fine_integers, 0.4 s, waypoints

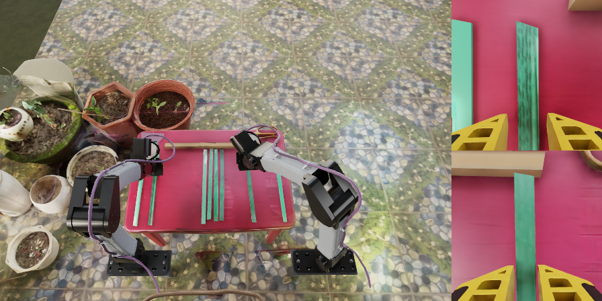R 356 -69 57, 40 5 -92, 5 -100 -4, 13. L 356 300 16, 44 1 -90, 2 -100 0, 25. Camera -92 9 995, 47 1 -88, -1 -100 -1
35618,-6874,5662,-30302,-644,-6314,1316,35609,30010,1639,-30579,-360,-7051,2532

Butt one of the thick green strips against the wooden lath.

34882,-1013,6162,-30144,245,-6502,0,35966,29879,1438,-30618,-362,-6902,2515
